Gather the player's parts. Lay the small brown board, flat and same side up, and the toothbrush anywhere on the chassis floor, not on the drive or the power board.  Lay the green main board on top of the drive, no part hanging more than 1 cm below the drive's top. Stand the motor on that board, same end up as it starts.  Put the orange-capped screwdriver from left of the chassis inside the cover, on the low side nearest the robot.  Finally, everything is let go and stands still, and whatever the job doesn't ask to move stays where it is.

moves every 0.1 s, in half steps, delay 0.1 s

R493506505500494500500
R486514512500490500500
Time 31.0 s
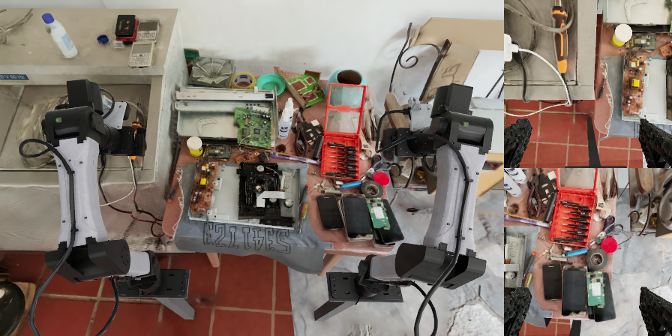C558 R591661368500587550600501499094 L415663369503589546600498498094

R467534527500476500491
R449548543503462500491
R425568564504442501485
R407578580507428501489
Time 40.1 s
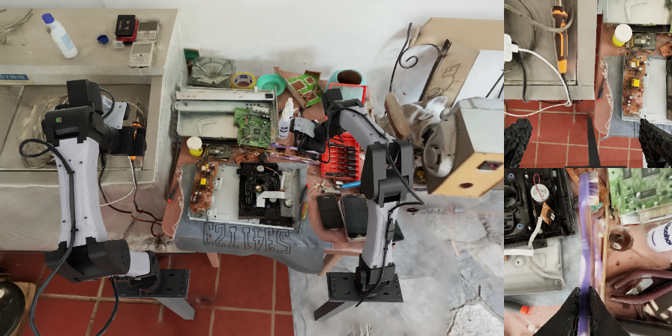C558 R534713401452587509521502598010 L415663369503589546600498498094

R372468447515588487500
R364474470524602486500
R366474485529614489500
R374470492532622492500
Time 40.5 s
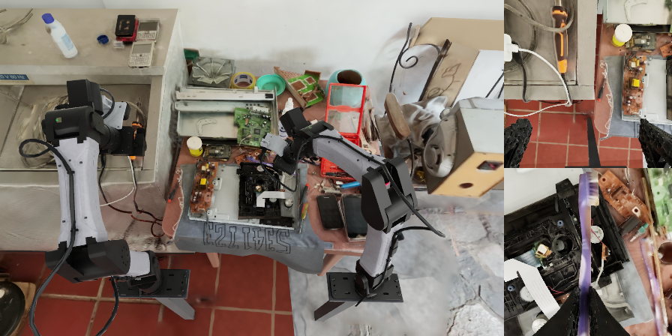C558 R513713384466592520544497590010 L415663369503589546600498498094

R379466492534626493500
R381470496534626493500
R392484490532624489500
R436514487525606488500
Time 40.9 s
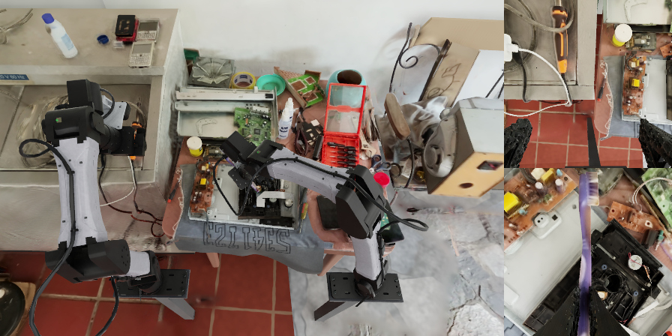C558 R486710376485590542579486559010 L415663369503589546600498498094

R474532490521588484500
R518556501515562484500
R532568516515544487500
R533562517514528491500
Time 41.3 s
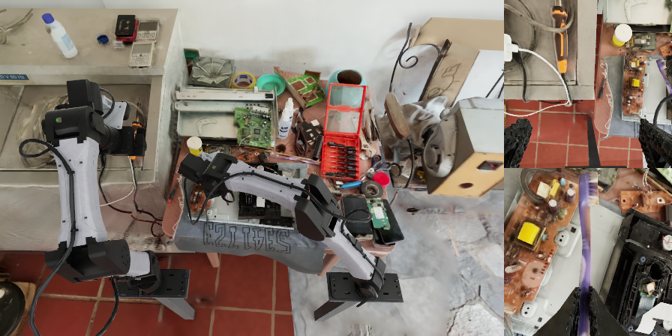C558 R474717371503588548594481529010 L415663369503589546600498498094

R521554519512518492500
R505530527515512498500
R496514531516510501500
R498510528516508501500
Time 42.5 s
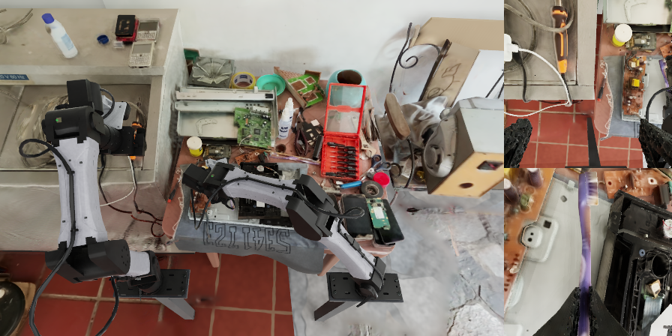C558 R478725373512585552595475518010 L415663369503589546600498498094

hold
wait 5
R503506500
R506512503
R506512503
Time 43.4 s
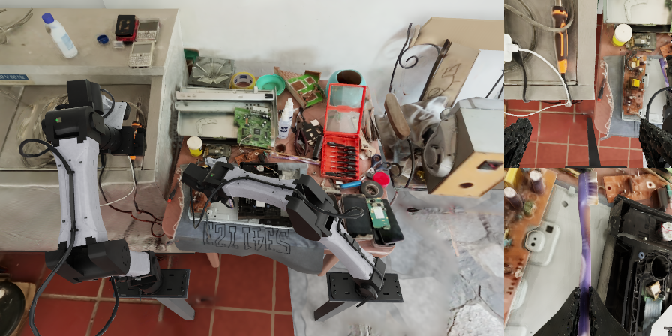C558 R478725373512584552595476518010 L415663369503589546600498498094

R509516502
R513522501497498497500
R515524498497496494500
R517526497495496493500
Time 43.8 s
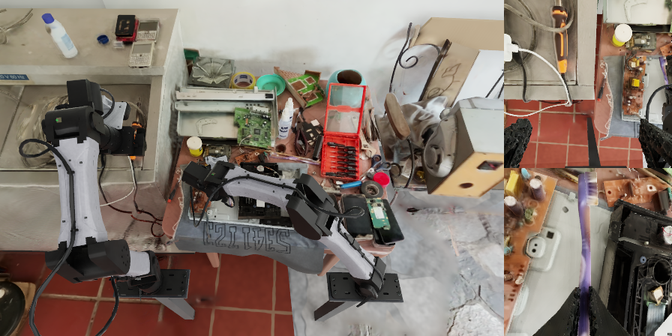C558 R478725374511584553596477517010 L415663369503589546600498498094

R515524498497496494500
R514522497496496496500
R514526494497496494500
R511524494496496496500
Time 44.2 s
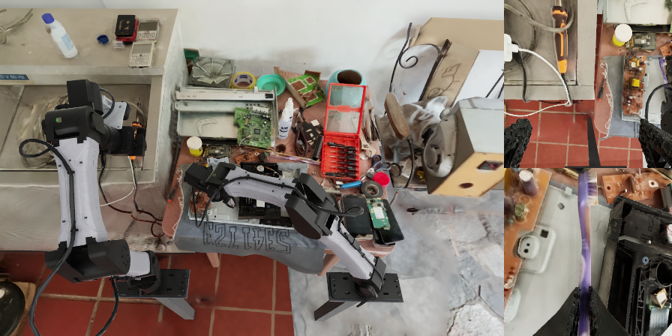C558 R479727375512584553596477516010 L415663369503589546600498498094

R510522493496496496500
R510524493496496496500
R510530493497496494500
R511530491495496493500
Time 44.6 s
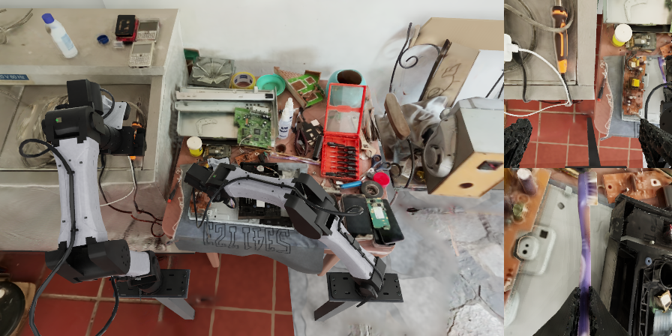C558 R478729375511584553596477516010 L415663369503589546600498498094

R512530492495496493500
R512534492495496493500
R514536491495496493500
R514536491495496493500
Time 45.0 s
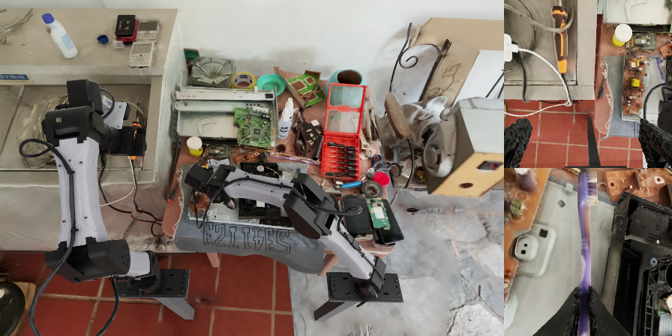C558 R478730375511584553596477516010 L415663369503589546600498498094

R512534490495494493500
R511532491495496493500
R511530491495496493500
R511528491495496493500
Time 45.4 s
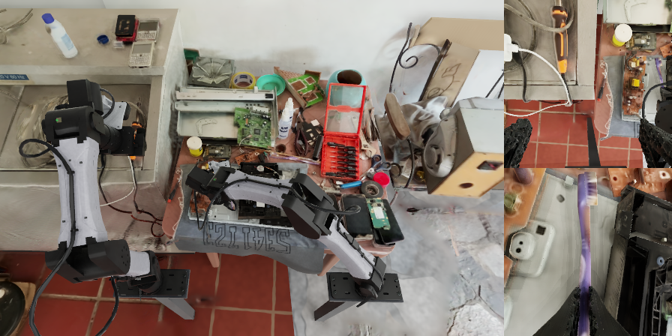C558 R479733375511584553596477516010 L415663369503589546600498498094

R511524491494496495500
R511524491494496495500
R512524490495496493500
R514526491495496493500
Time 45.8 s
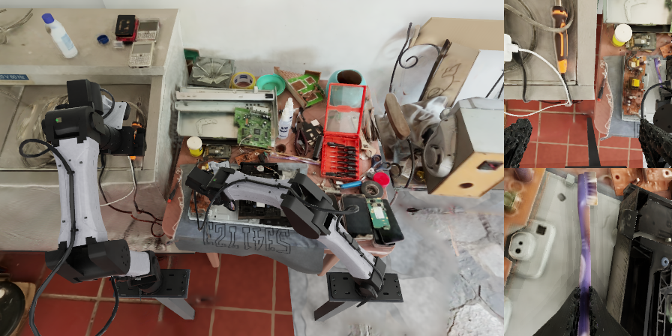C558 R478733375511584553596477516010 L415663369503589546600498498094

R514526491495496493500
R515524489495496493500
R515522489495496493500
R515522489495496493500
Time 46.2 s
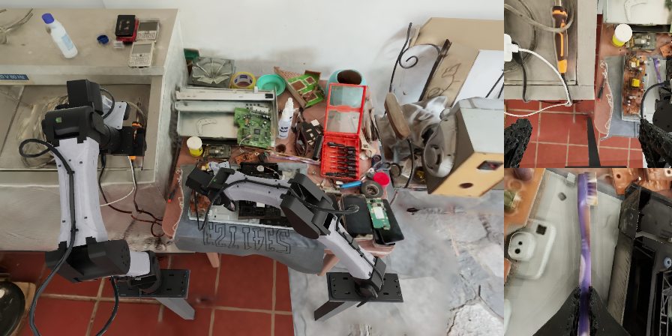C558 R479734375511584553596477516010 L415663369503589546600498498094

R510514493496496496500
R505508494497496497500
R500500500500500500500
hold
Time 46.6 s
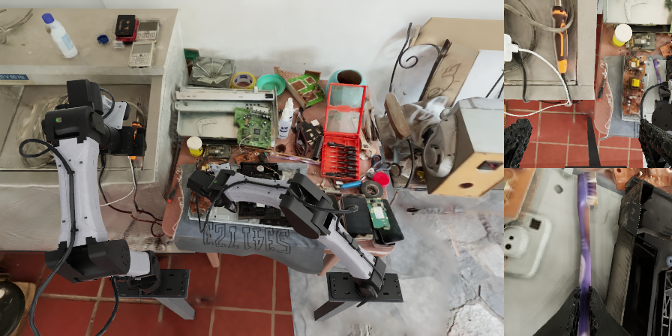C558 R479735375512584554595475517010 L415663369503589546600498498094

hold
hold
R500500500500500500507
R500500500500500500507
R500500500500500500505
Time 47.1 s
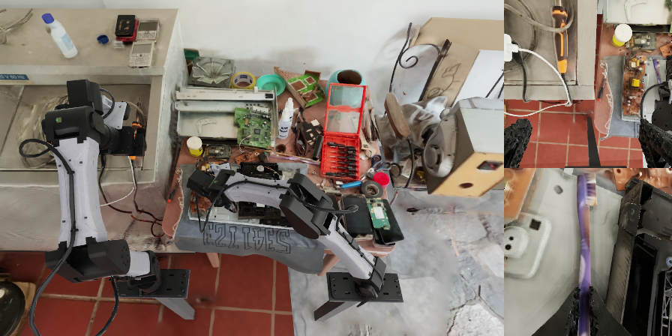C558 R479735375512583554595475517013 L415663369503589546600498498094

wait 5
R497496497
R497492497
R491468498
R483442498
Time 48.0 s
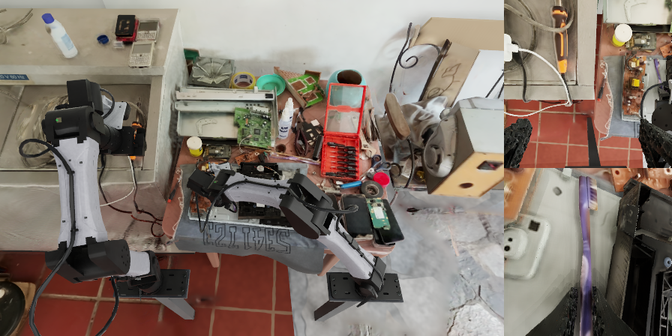C558 R479735375512583554595475517016 L415663369503589546600498498094

R476414500
R477400495
R501404487497498494500 L507504507
R523412478493496490500 L515506514503500500500
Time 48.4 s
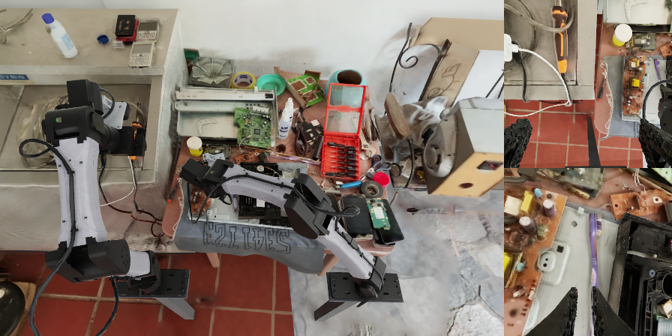C558 R473720378507583556597481517016 L415663369503589546600498498094

R576436464490482490507 L538516532507500501500
R612436459487468496507 L556522552513500504500
R644426453488456508509 L577526576520498505500
R632408475495450526506 L586524596527492506500
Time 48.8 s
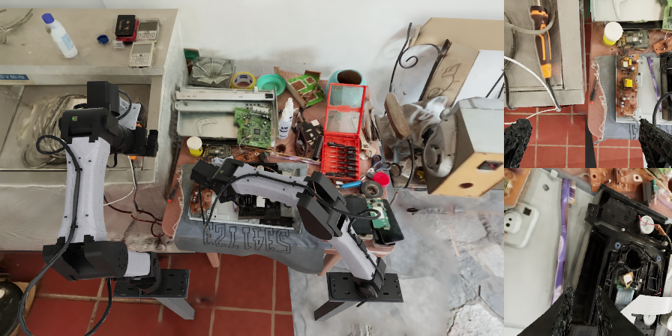C558 R489721370513587547592471527023 L423668372505589545600498493094

R621414481497444533509 L595526612533490506500
R615432479497438530506 L598532624534486504500
R612444473495434528509 L600534631536486506500
R618450467495432526506 L601528632537484504500
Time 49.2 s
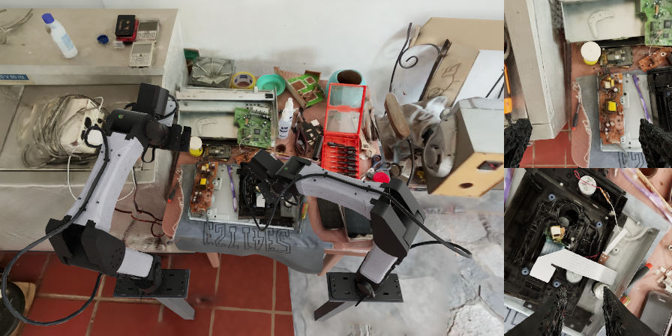C558 R517712365496591540587483547035 L441676385504585553599502489094

R619450463494430524509 L601524632540486504495
R620452458495428523506 L604522629541486503495
R607462452492430517507 L604520629541488503500
R594474440491432513500 L608514630541488500500
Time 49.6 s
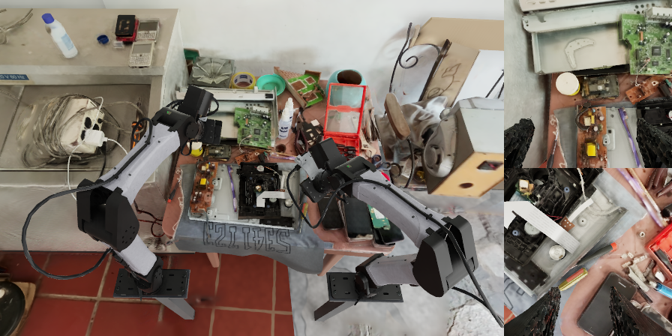C558 R543706363479591535576493565046 L459686401500579561599508490090

R556484440490440510500 L611504633544490500500
R530486444493450510500 L614494633547490497500
R502484453496462510500 L615494629545492498500
R490482464499472510500 L617500627542492498500
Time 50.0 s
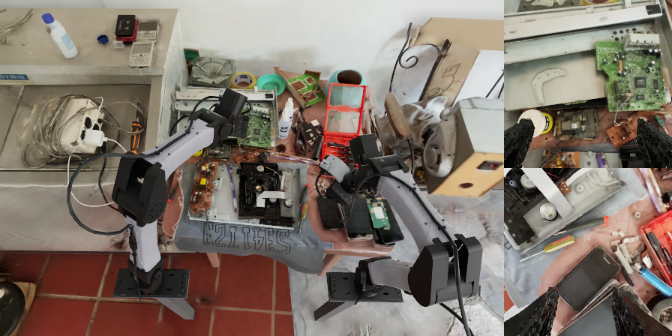C558 R556706359470592524562499579048 L478695418498570571599512491090

R486480474500482508500 L617504624541492500500
R486480479503488508500 L615508620540494501500
R488478483503492508500 L599518611537494501495
R489478485503494508500 L585526603533496503495
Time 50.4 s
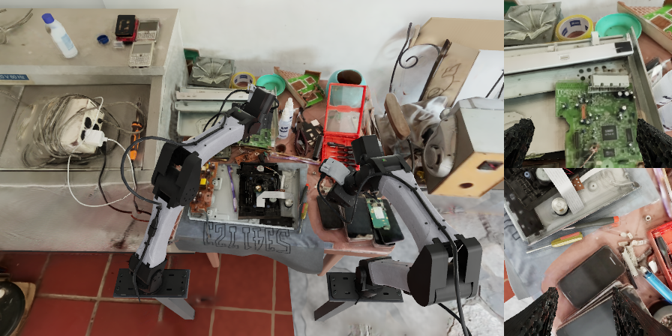C558 R556706357468592521555500583048 L498701436498559581599514493089

R492482488503496506500 L544540585524494503500
R495488493 L517548570519494504500
R497494497 L498538550514496502500
R499496501 L496520540514496499500
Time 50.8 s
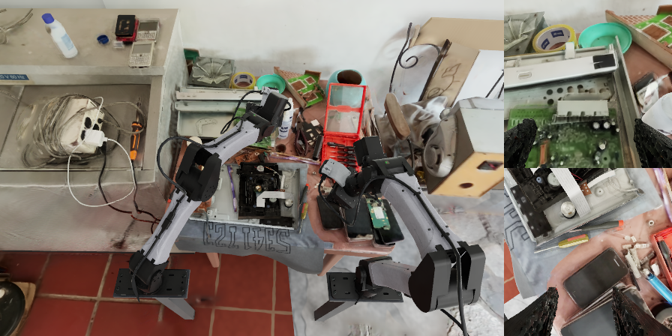C558 R555704355465591521553501585048 L507712447497553585599516493086

R500496503 L493496531513496498500
R500496503 L493486529513496498500
R500496503 L495488523510496498500
R500496503 L498488520510496498500
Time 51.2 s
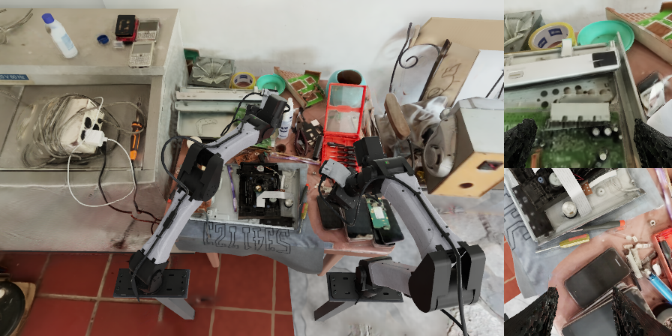C558 R555704355464591521553501585048 L506714449497552586599516494086

R499496504 L496492519508496500500
R500496503 L495494517508496500500
R500496503 L495496514507496501500
R500496503 L493496510
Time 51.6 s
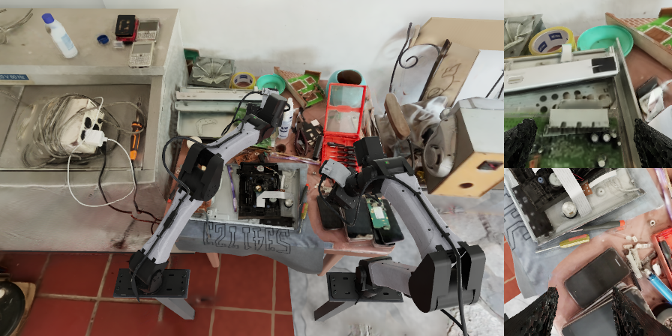C558 R554703355464591521553501585048 L507714451497550587599515495086

L496494507
L497494503
hold
hold
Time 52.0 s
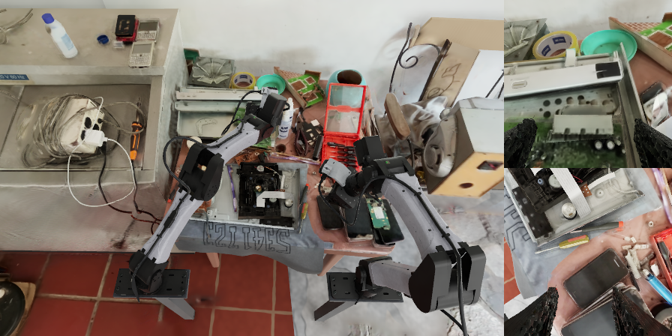C558 R554703355464591522553501585048 L506713452496548588599516496086

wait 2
L500498506496500499495
L499496513493500499495
L496506513492500500500
L492528503486500503500
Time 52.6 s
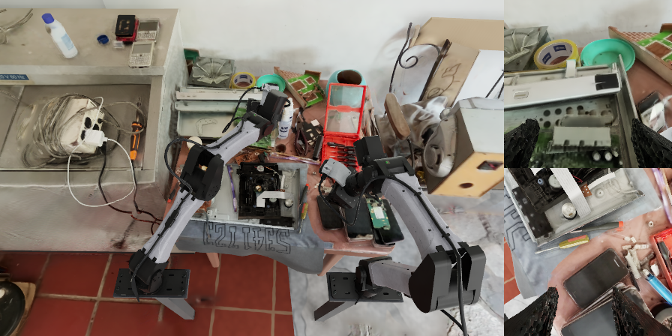C558 R554703355464591522553501585048 L507709455496545589599514497081

L491552495485502505500
L494558492485502505500
L497556492486504503500
L498558493487504502500
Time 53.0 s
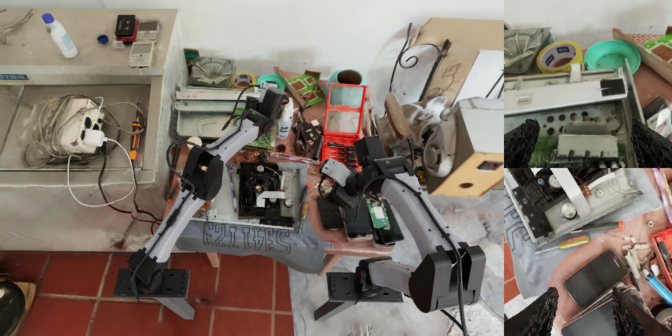C558 R554703355464591522553501585048 L505710456495546589599515498081

L497564494487504502500
L498566496487504502500
L503558494489504500500
L505546494492504500500
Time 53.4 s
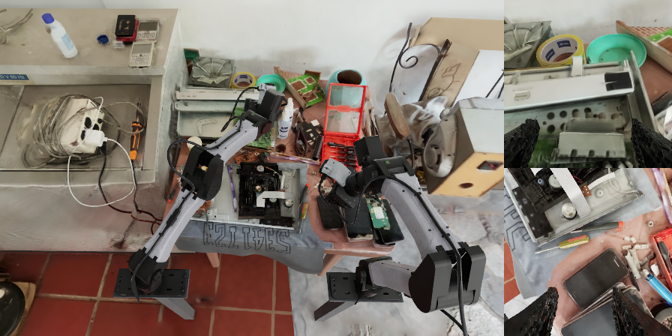C558 R554703355464591522553501585048 L504714457493548588599516499081

L507534493493506499500
L507528493494506497500
L507528493493506499500
L507518493494504497500
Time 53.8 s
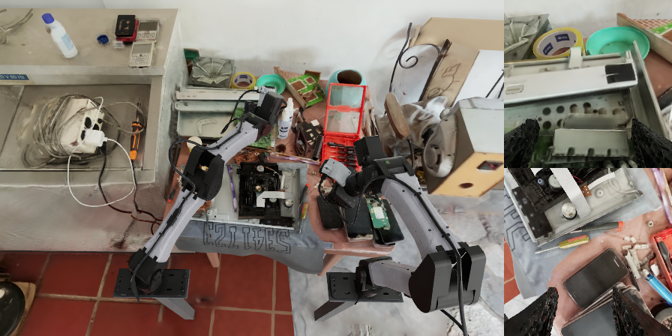C558 R554703355464591522553501585048 L504717456493549587599516498081

L507508495
L504508496
L501506496
L501506496497500500493
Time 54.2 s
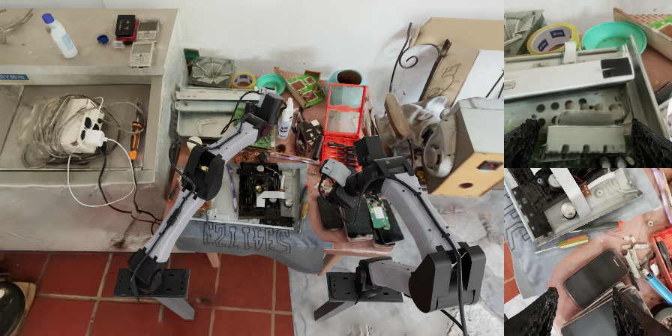C558 R555703355465591522553500585048 L504719456495550586599516496081

L500500497499500499493
L500494500
L500494500
L500494500
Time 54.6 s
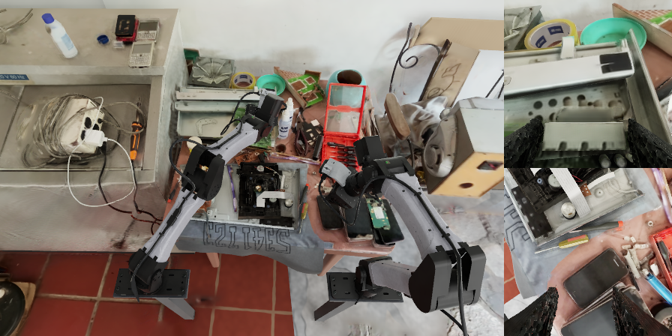C558 R555703355465591522553500585048 L505720456496551586599516496075

L499494499
L499494499500500500471
L499494499500500500471
L500494500500500500477
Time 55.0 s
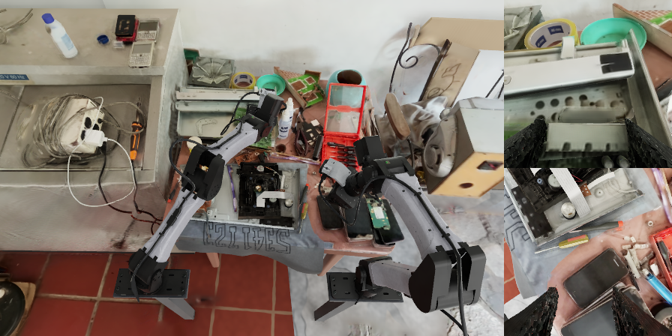C558 R555703355465591522553500585048 L505720456496551586599515496069

L499494499500500500477
L500496500500500500477
L499484499
L499474499503500500490
L499444499507500495490
L499416499511500494490
L497386497515500489490
L499356499521500486490
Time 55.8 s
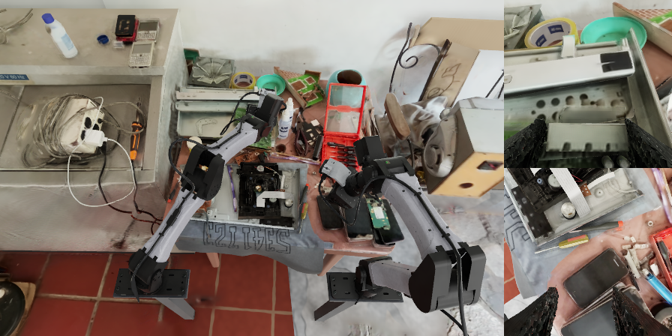C558 R555703355465591522553500585048 L504719455496551586599515496069

L500342489521500484490
L502344477518500484490
L506390435494506486490
L512438396468512490490
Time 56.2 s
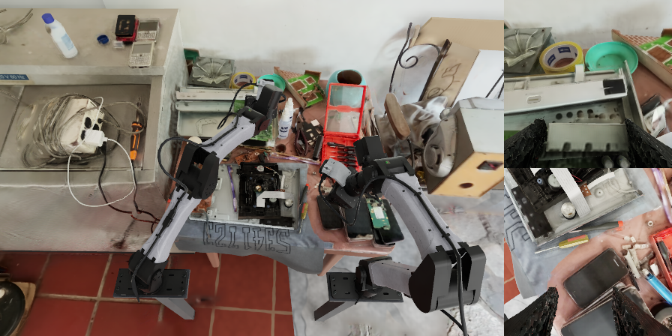C558 R555703355465591522553500585048 L503705453498548588599510496069

L514480358454514493490
L523500334452516493490
L524506318462514494490
L523498319477510492490
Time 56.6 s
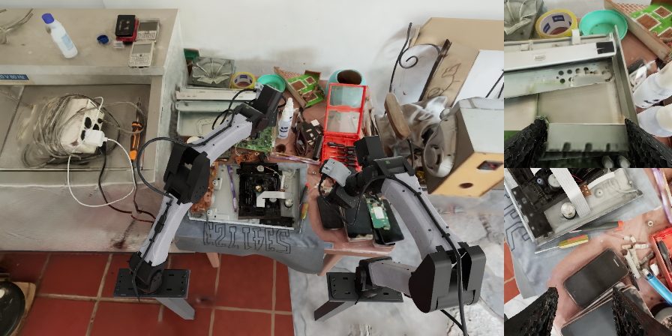C558 R555703355465591522553500585048 L503704434503566575599507489069

L519486329490504490490
L519474341501502487490
L519472370506498484490
L516478395511496485490
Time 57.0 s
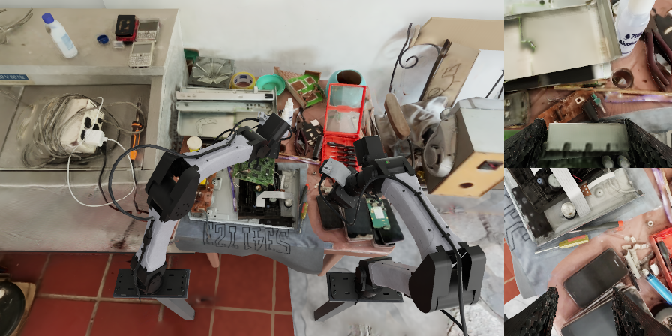C558 R555703355465591522553500585048 L505710403507577564598506482069

L512496434512492487490
L505518459514492491490
L505516483515492492490
L506506497517494491490
